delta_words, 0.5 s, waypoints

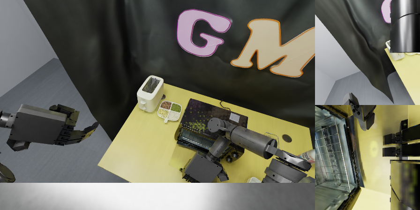R 251 853 210, 27 74 61, 92 -38 5, 50, tips -107 -44 148, -123 -93 150, -103 -114 151, -52 -80 41, -34 -101 42. L -401 507 320, -29 33 90, 96 4 29, 168, tips -105 4 160, -204 186 113, -182 211 113, -47 84 40, -29 104 40. Base. Camera 940, 0 81 59, 100 0 0

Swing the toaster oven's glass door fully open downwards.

R right 1 down 5 near 3 tipaway 0 close 2t500500500i500500500m500500500r500500500l500500499 L tipaway 0t500500500i500500500m500500500l500500500
